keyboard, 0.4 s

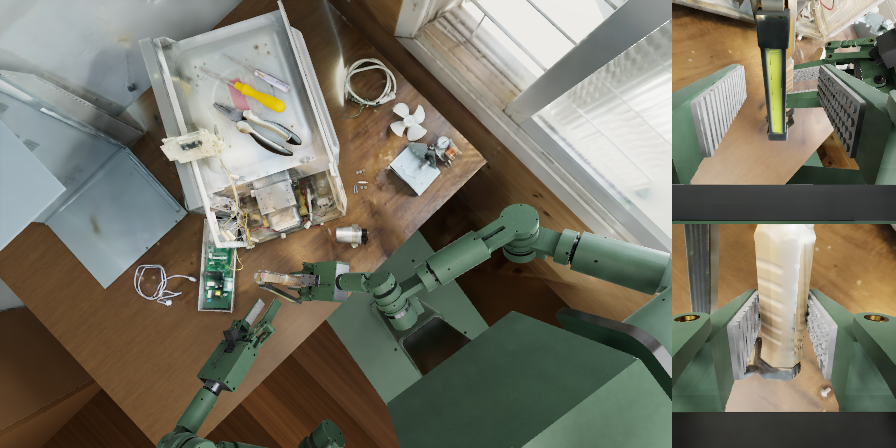R -112 997 -104, -59 80 -8, 9 16 98, 29. L -170 903 -152, 38 66 65, 82 -56 9, 48. Camera 1083, 0 100 6, 100 0 0

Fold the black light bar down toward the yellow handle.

R> d9 f19 s2 i6 q4 l3 x4 L> a7 r16 s12 z2
